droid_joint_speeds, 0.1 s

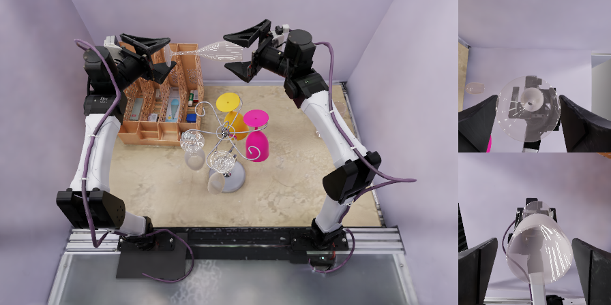R joints 23 103 113 -10 -32 89, 423 9 478, 56 83 0, 1 -1 -100, 88. L joints 1 84 91 -7 34 -90, 428 186 471, 83 -55 -2, 2 -1 100, 69. Camera -161 11 951, 49 0 -87, 0 -100 0

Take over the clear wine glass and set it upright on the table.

[-0.01, 0.12, 0.16, -0.04, -0.01, 0.00, 0.00, 0.00, 0.00, 0.00, 0.00, 0.00, 0.00, 0.68]
